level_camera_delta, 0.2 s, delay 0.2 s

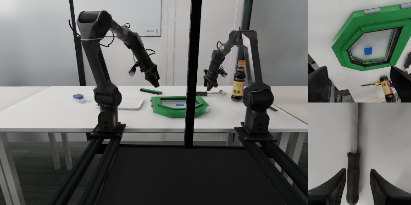R 337 317 1233, -11 92 38, 20 40 -89, 38. L 10 215 964, 49 87 10, 4 -14 99, 97. Camera 386, 0 32 95, 100 1 0

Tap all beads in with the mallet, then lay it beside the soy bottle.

R500505511504500502501 L482459512513469476503
